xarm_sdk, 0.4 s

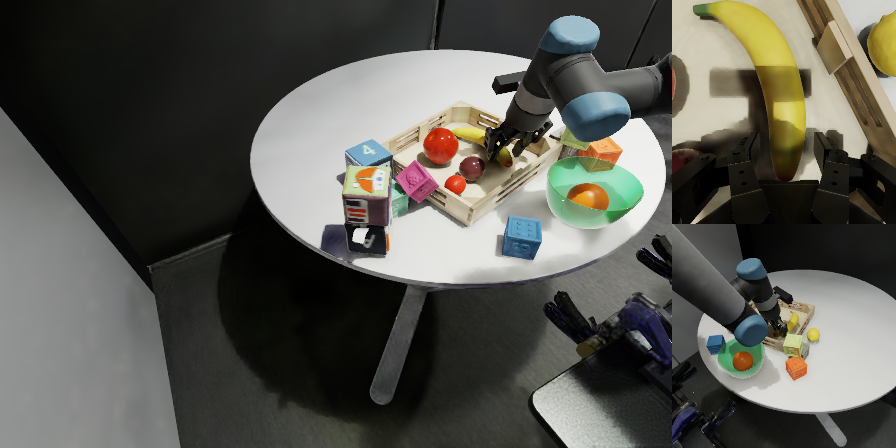R 616 -63 32, 27 -7 -96, -25 -97 0, 49. Camera 134 537 561, 65 -24 -72, -43 -90 -10
arm.set_servo_cartesian([616.1, -63.5, 31.8, 179.8, -16.2, -14.7])
arm.set_gripper_position(488)

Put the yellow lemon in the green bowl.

arm.set_servo_cartesian([609.1, -67.7, 76.7, 180.8, -14.7, -18.2])
arm.set_gripper_position(509)
